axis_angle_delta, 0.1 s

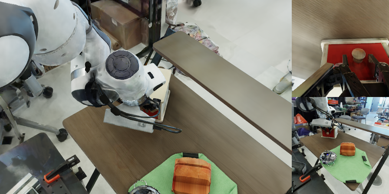R 603 166 72, 33 27 -91, -64 77 0, 38. Camera 249 -351 817, 39 54 -74, 81 -59 0

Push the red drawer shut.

position: -1.1 -1.0 0.4; rotation: -0.48 0.38 0.79 2.3; gripper: 7.2
